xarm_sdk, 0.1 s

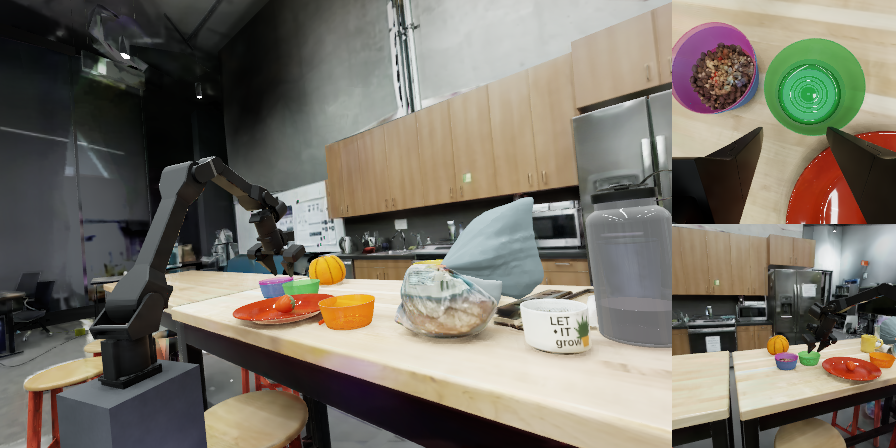R 500 70 89, 42 6 -90, -8 -99 -10, 59. Camera -300 -549 191, 89 46 3, 46 -88 -11
arm.set_servo_cartesian([499.9, 69.7, 88.8, -173.6, -24.5, -7.0])
arm.set_gripper_position(578)

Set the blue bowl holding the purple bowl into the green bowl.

arm.set_servo_cartesian([533.7, 122.8, 84.2, -179.4, -35.1, 10.9])
arm.set_gripper_position(574)
